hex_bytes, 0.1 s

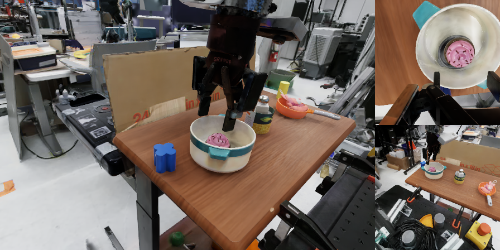R 60 173 344, -8 99 -8, 58 -2 -82, 64. Camera 264, 3 48 88, 100 -6 0

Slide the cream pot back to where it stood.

8158068027FB7FE7EA464
